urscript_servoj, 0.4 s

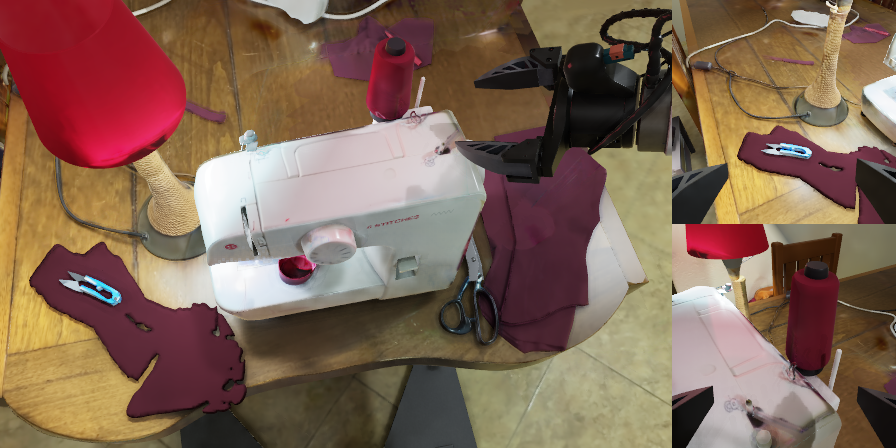R joints -31 4 30 -111 74 17 43, 422 -213 329, 45 78 -42, 86 -50 -1, 88. L joints 130 -63 -166 -127 -17 48 -82, 259 412 274, 75 -33 -57, -39 -92 1, 90. Camera 106 3 796, 42 -8 -91, -18 -98 0
servoj([-0.5466, 0.0642, 0.5239, -1.9386, 1.2897, 0.2984, 0.7578]) # right
rq_move(4) # right
servoj([2.2659, -1.1018, -2.9005, -2.2233, -0.2895, 0.8452, -1.4316]) # left
rq_move(0) # left

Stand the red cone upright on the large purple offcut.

servoj([-0.4554, -0.2226, 0.5835, -1.7437, 1.1632, 0.4771, 0.8195]) # right
